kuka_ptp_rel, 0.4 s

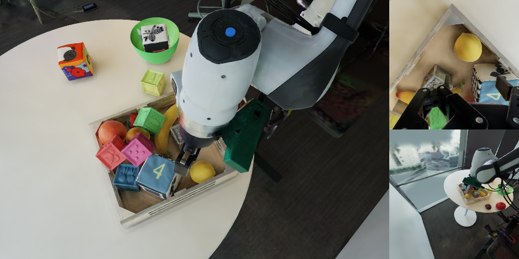R joints 10 20 -2 -118 -5 144 80, 612 70 110, 10 -7 -99, 91 41 7, 76. Camera 747 234 648, -30 -34 -89, -75 66 0

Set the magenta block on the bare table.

PTP_REL {A1 1.23, A2 -1.77, A3 -4.52, A4 -6.05, A5 -22.82, A6 12.40, A7 -11.26}
GRIP(69.2)
